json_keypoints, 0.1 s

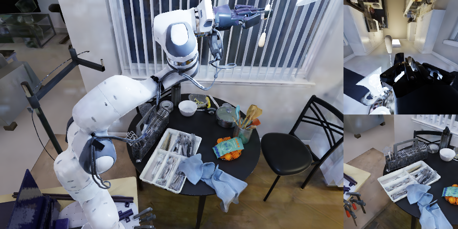R 186 -623 1146, -15 -98 13, 99 -15 0, 16. Camera -482 -216 1399, 72 -12 -68, -17 -99 0
{"arm": {"points": [203.9, -505.6, 1130.1, 168.5, -620.5, 1146.0, 203.8, -625.9, 1146.0]}}

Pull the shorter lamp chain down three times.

{"arm": {"points": [203.6, -509.6, 1131.7, 173.8, -625.3, 1147.8, 197.8, -629.0, 1147.9]}}
